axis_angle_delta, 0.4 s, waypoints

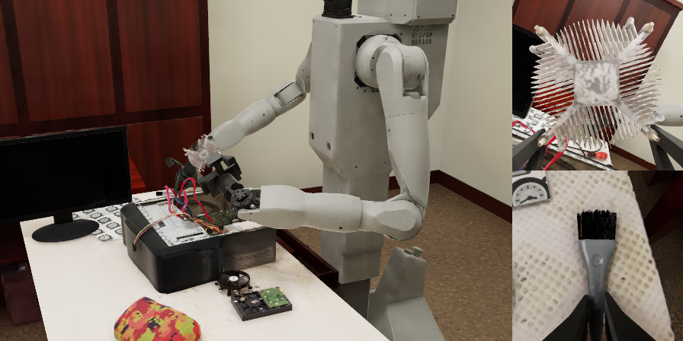R 504 -538 14, 57 -11 -81, -18 -98 0, 13. L 508 9 304, 19 -95 24, -90 -7 44, 82. Base. Head 0 48. Camera 932 1581 881, -32 -88 -34, -94 34 0

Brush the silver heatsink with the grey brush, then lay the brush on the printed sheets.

right position: -0.1 0.3 1.8; rotation: 0.05 0.96 -0.26 1.3; gripper: 0.0
left position: 0.0 0.0 0.0; rotation: -0.10 -0.77 0.63 0.1; gripper: 7.0
base: 0.0 0.0 0.0
